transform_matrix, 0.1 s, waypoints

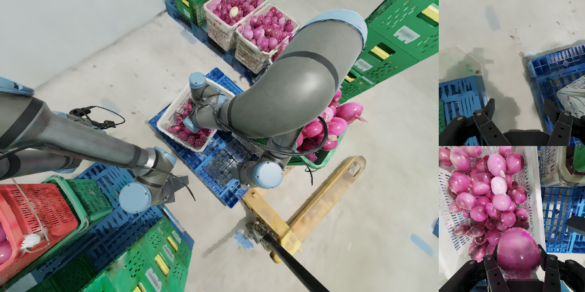R 425 -19 600, -8 1 -100, -76 -65 5, 65. L 417 587 580, 24 9 -97, 35 -94 0, 88. Camera 56 -33 1381, 19 -9 -98, -15 -99 7
right matrix: 0.646 -0.759 -0.080 0.425 -0.761 -0.649 0.010 -0.019 -0.060 0.055 -0.997 0.600; gripper: 0.065
left matrix: 0.905 0.350 0.241 0.417 0.338 -0.937 0.090 0.587 0.257 0.000 -0.966 0.580; gripper: 0.088

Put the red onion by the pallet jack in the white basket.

right matrix: 0.607 -0.794 -0.035 0.466 -0.795 -0.607 -0.003 0.035 -0.019 0.029 -0.999 0.514; gripper: 0.024
left matrix: 0.904 0.352 0.242 0.417 0.340 -0.936 0.091 0.587 0.259 0.000 -0.966 0.579
